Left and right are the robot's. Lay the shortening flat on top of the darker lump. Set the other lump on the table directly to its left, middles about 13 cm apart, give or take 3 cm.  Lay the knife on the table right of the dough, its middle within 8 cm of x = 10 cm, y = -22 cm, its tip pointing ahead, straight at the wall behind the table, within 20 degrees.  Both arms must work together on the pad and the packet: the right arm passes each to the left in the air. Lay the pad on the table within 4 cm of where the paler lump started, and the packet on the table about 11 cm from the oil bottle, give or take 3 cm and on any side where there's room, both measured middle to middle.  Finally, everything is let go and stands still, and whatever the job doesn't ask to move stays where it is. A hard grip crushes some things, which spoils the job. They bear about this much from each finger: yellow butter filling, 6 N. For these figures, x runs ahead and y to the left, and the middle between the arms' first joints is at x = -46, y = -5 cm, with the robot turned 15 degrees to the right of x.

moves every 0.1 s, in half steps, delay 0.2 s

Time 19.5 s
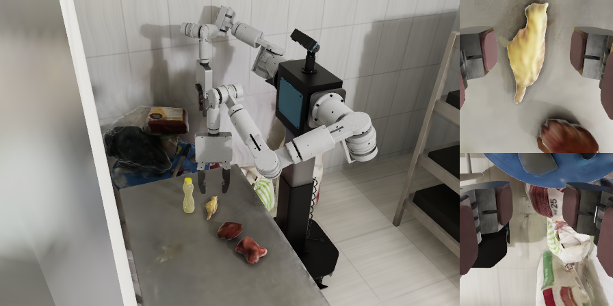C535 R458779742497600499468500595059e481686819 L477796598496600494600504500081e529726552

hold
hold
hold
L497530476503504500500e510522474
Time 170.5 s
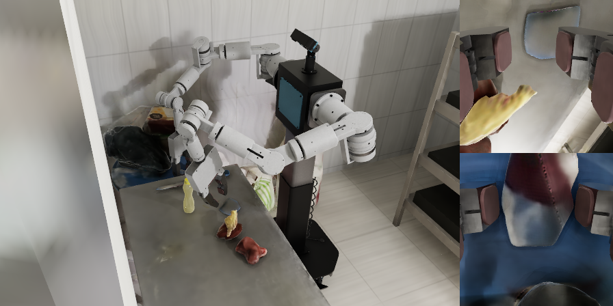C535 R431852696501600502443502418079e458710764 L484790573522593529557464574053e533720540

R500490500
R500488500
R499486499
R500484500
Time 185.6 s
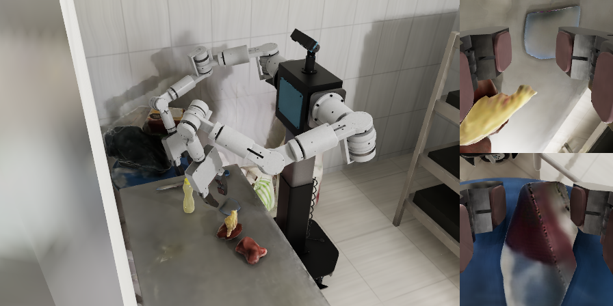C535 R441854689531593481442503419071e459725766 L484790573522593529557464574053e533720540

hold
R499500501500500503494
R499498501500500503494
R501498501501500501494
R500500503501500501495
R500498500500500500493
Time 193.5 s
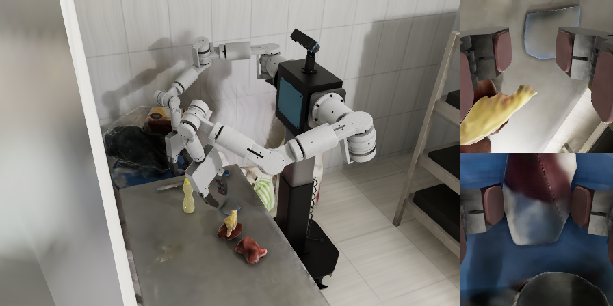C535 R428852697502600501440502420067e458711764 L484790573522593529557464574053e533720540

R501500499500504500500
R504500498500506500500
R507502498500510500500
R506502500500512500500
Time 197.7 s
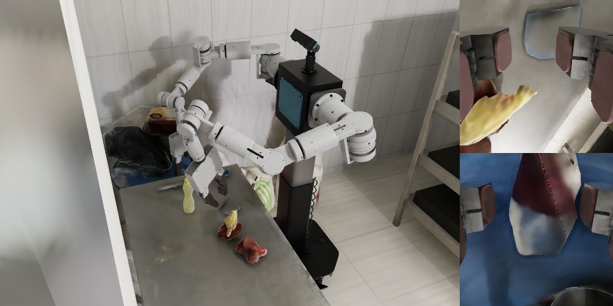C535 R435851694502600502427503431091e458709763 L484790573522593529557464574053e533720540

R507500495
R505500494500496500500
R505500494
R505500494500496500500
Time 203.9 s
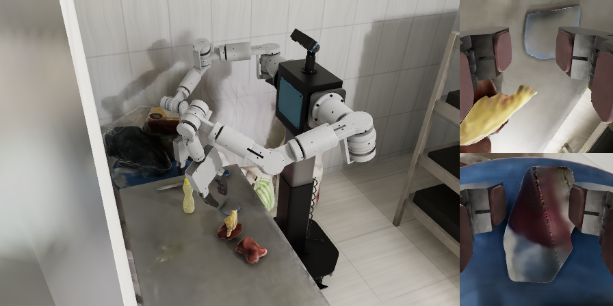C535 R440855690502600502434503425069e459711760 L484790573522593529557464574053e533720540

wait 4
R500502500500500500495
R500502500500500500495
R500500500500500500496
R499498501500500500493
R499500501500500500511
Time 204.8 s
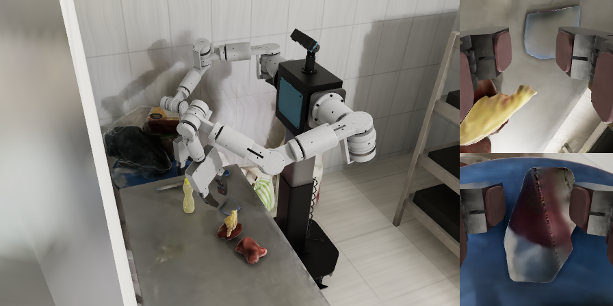C535 R440855690502600502434503425056e459711760 L484790573522593529557464574053e533720540

hold
hold
hold
hold
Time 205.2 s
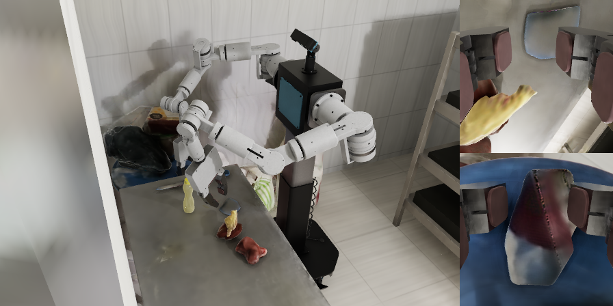C535 R440855690502600501434503425057e459711760 L484790573522593529557464574053e533720540

hold
R500498500
R500496500
R500496500
R500494500
R500492500
R500492500
R500492497
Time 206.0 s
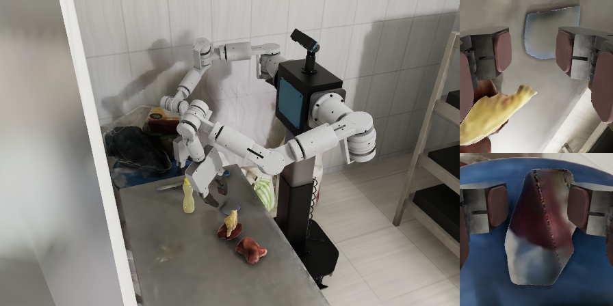C535 R440854689502600501434502425057e459710760 L484790573522593529557464574053e533720540

R500492497
R500496500
hold
hold
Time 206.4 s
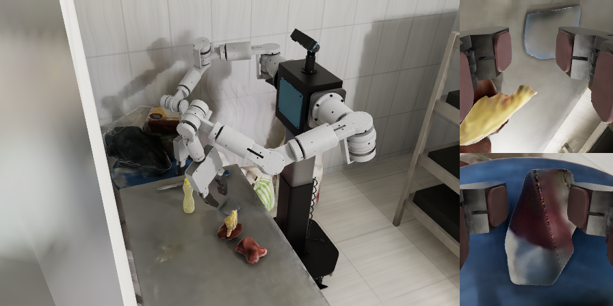C535 R440853689502600502434502425057e459709760 L484790573522593529557464574053e533720540

hold
R500494500499502501500
R500486500496502504500
R500470500497506503500
R499454501500510500500
R499440499500512500500
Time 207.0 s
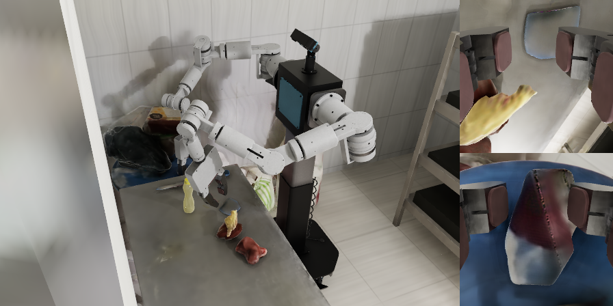C535 R441849689500600500433500426057e459706762 L484790573522593529557464574053e533720540

R499430499500516500500
R497426495500516500500
R498424493500516503500
R501424490500518503500
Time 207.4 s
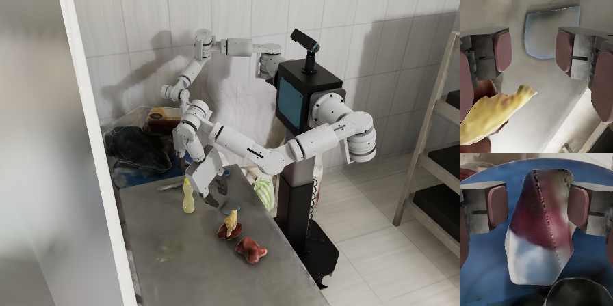C535 R440835690501600501425501434057e460699764 L484790573522593529557464574053e533720540

R501424487500516500500
R499430486500514500500
R501436484499514501500
R502452486499510501500
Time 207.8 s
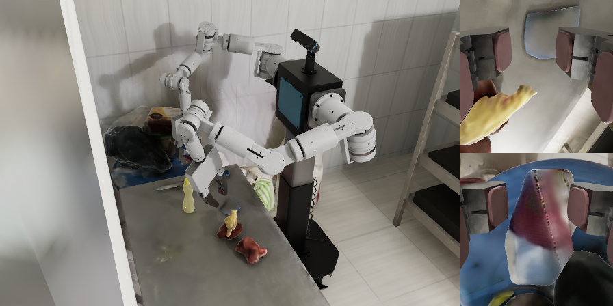C535 R441818688500600501416501446057e461690763 L484790573522593529557464574053e533720540

R502466489500506500500
R501482493
R500496497
hold
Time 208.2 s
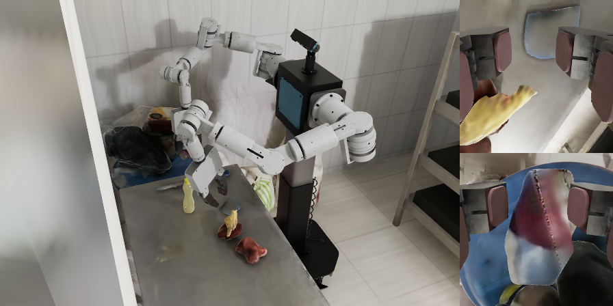C535 R441812686500600501414500449057e462687762 L484790573522593529557464574053e533720540

hold
R501496496
R504494493499502499500
R508490485497506500500
R509488481497506500500
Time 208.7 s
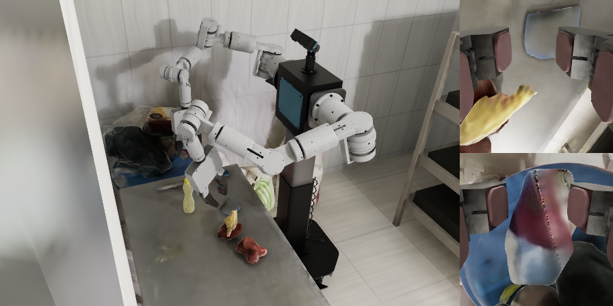C535 R441811685500600500414501450057e462686762 L484790573522593529557464574053e533720540

R518474462494508497500
R525464445493514496500
R526460440491516498500
R529460440490514496500
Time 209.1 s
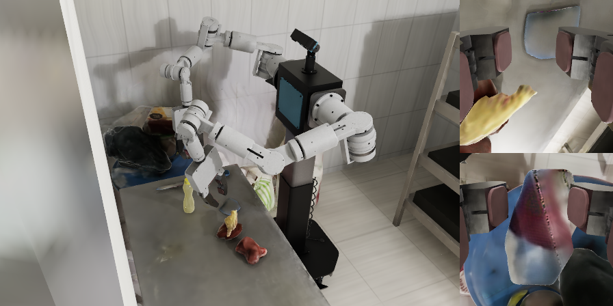C535 R446805676502600495409500459057e463684760 L484790573522593529557464574053e533720540

R528460442490514496500
R526460440491516498500
R520472456494510497500
R514482472496504499500
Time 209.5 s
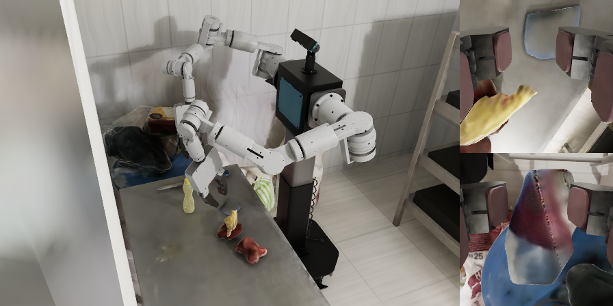C535 R452797664504599489405500469057e464682756 L484790573522593529557464574053e533720540

R510486477497506500500
R510486477499506499500
R512488478497504497500
R509490481496504499500
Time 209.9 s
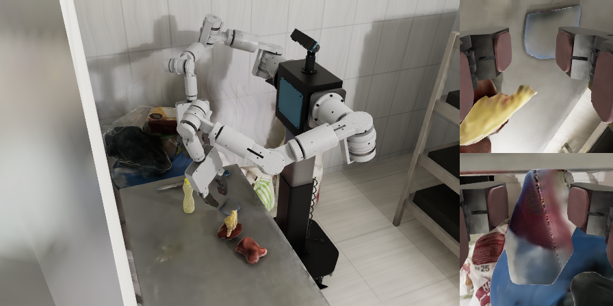C535 R454794659504599486404500473057e465680754 L484790573522593529557464574053e533720540

R510490482496504499500
R512488481494502497500
R512488478493502499500
R512488478493504499500
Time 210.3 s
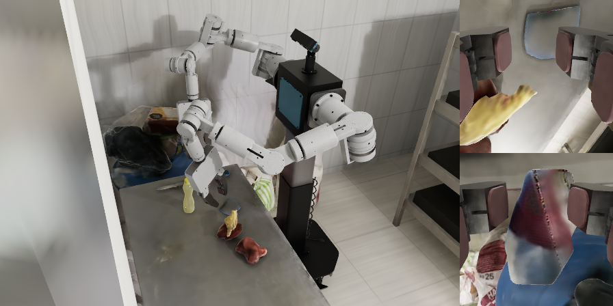C535 R456792655505598483403500475057e465680754 L484790573522593529557464574053e533720540

R509490481493502499500
R509490481491502498500
R512488478491502498500
R512490478490500499500
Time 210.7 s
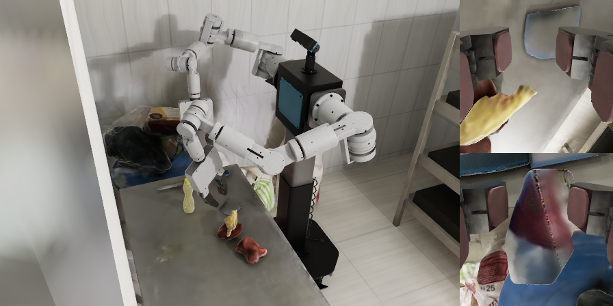C535 R458789650505597477403500478057e465680756 L484790573522593529557464574053e533720540

R513490479489500498500
R508492488491502498500
R508494485493502499500
R510492480491500498500
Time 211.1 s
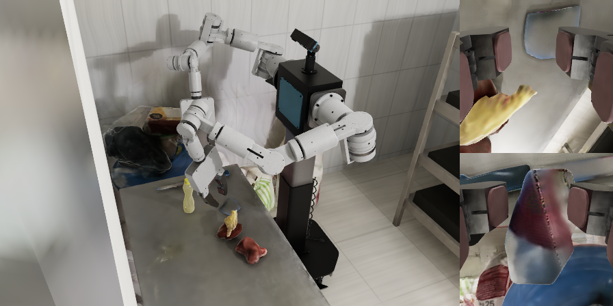C535 R460787646506595470402499478057e465680760 L484790573522593529557464574053e533720540

R513490479490500496500
R510490480489502498500
R509494487493500499500
R509496487494500497500
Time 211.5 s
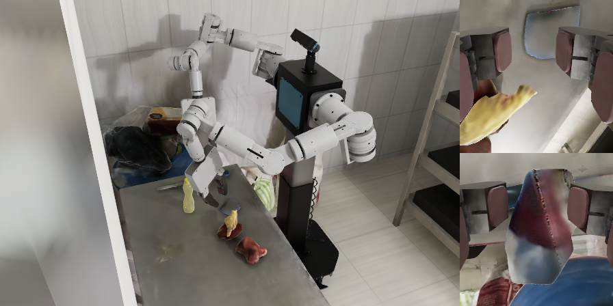C535 R463785641507592462402499479057e464682763 L484790573522593529557464574053e533720540

R510494482491502498500
R509494484491500498500
R509494487493500499500
R508494488493502499500
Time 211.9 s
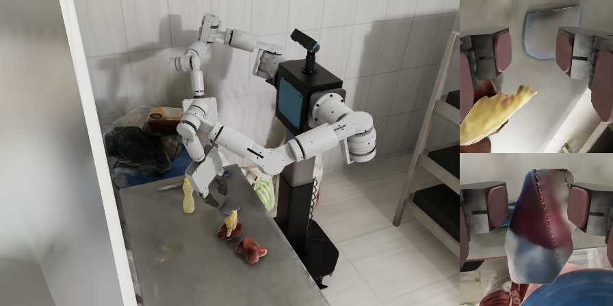C535 R465784638509590457402500479057e463683766 L484790573522593529557464574053e533720540

R508496488
R505498491496500499500
R505496491
R505496494496500499500
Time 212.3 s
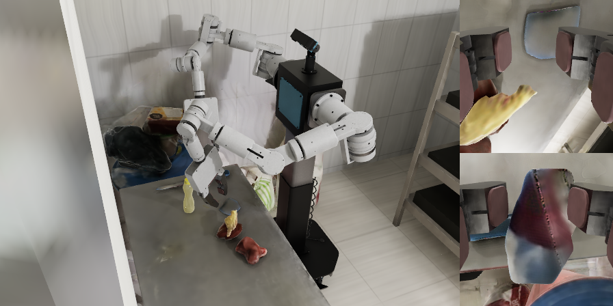C535 R466782635509588453402499480057e463684768 L484790573522593529557464574053e533720540

R505496491
R504498493496500499500
R504498493
R504498496499500499500
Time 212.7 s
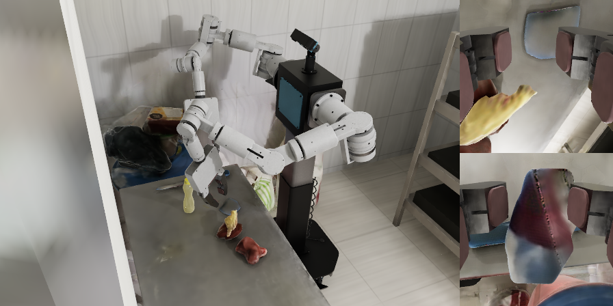C535 R467781633510586451402499480057e463685769 L484790573522593529557464574053e533720540

R503498494497500500500
R503498494
R503498497499500499500
R503498497
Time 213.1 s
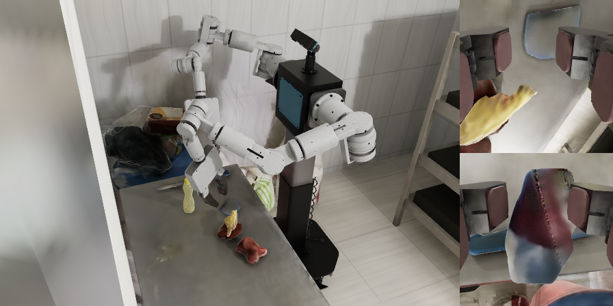C535 R468781632510586449402499480057e463686769 L484790573522593529557464574053e533720540

R503498497497500500500
R504500496
R503500497499500499500
R503498497
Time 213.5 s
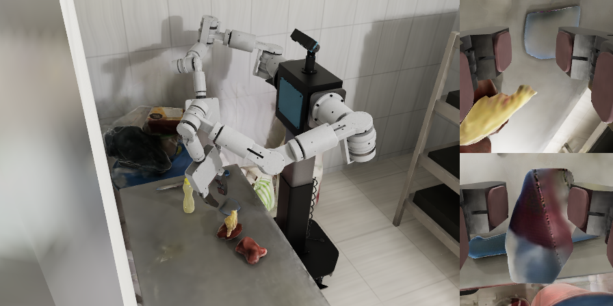C535 R469781631510585448402499480057e462686770 L484790573522593529557464574053e533720540

R503498497499502499500
R501498496
R503500497497500500500
R503500497
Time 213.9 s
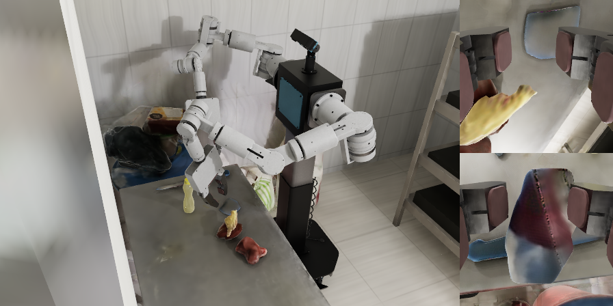C535 R469780630511584447402500480057e462687770 L484790573522593529557464574053e533720540

R503500497
hold
hold
hold
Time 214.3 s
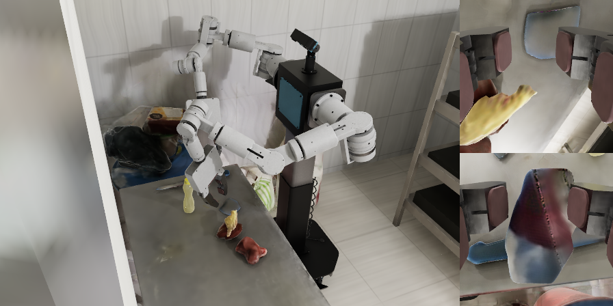C535 R469780630511584446402500480057e462687771 L484790573522593529557464574053e533720539

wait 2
L497500506501498501500e503506497
L491504522506492503500e505518491
L484508539511484502500e509530487
L476508554519476503500e515544481
L473504567524470503500e520556478
L474498571527466500500e526562475
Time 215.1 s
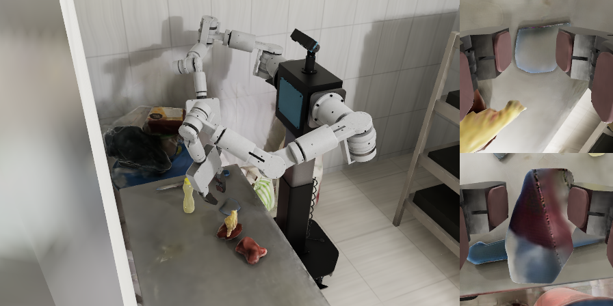C535 R469780630511584446402500480057e462687771 L480790582517591539549458576053e535726537

L474486574528462498500e530566473
L477474571532462497500e535570473
L484464563535462494500e540570474
L490456553533462490500e543568476
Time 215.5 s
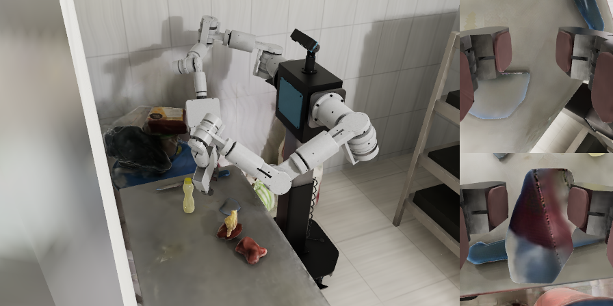C535 R469780630511584446402500480057e462687771 L474787598503579561527441576053e541740532

L495452544532466488500e544562478
L501450535529470488500e544556481
L506454527526474489500e542550484
L510460519522480490500e535540488
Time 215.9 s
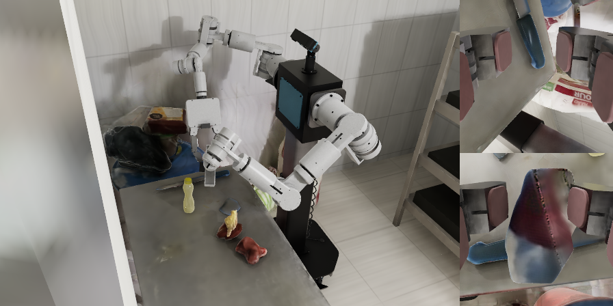C535 R469780630511584446402500480057e462687771 L473776609491563577501422563053e550752527

L509470511515486492500e526528491
L506482505510492495500e515514495
L503494503e507506498
hold
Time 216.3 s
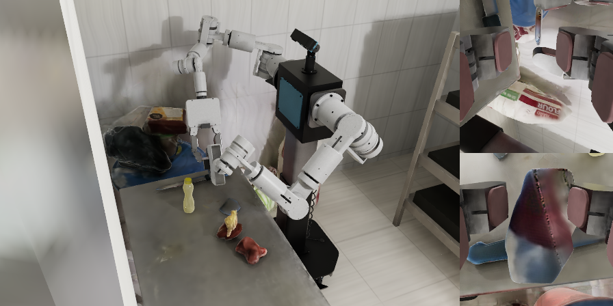C535 R469780630511584446402500480057e462687771 L474768612485553583490415552053e556759525

hold
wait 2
L488524532e494512519
L468574605499500499500e488542562
L465602662e487560593
